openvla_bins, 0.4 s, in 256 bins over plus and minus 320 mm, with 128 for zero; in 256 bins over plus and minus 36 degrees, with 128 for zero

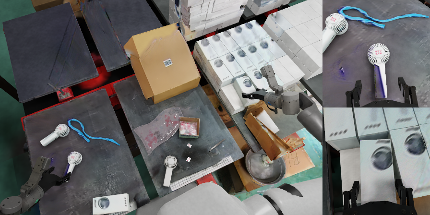R 438 -74 1059, -19 -23 96, 96 -26 12, 71. L -436 278 936, 18 -23 96, 96 26 -12, 72. Camera 1043, 0 -43 -90

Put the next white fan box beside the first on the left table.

127 127 130 128 128 128 255 128 128 128 128 128 128 255
